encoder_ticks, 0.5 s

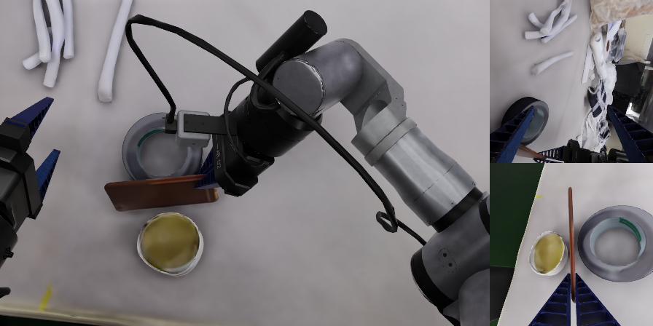R joints -58 -20 44 -63 -87 81 -141, 320 70 79, -35 61 -71, 92 11 -37, 8. L joints 25 60 -3 -138 16 28 -37, 370 261 185, 84 -23 -50, 48 -13 87, 103. Camera 191 0 1003, 17 0 -99, 2 -100 0
1389,1826,2545,1327,1055,2969,446,8,2334,2733,2017,480,2235,2364,1629,103

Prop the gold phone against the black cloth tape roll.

1398,1829,2550,1331,1060,2963,439,0,2334,2733,2017,480,2235,2364,1629,103
